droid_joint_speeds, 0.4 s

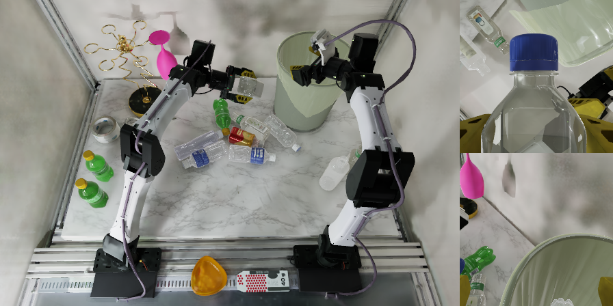R joints -4 101 97 -22 -46 -30, 506 -231 348, 70 65 -30, 71 -68 17, 86. L joints -25 139 139 -38 63 -102, 460 -85 273, -6 -96 -28, 71 -24 66, 50. Camera -164 -10 951, 50 0 -87, -1 -100 -1

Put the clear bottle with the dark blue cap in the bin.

[0.04, -0.27, -0.74, 0.89, -0.46, -0.10, 0.06, 0.00, 0.00, 0.00, 0.00, 0.00, 0.00, 0.91]
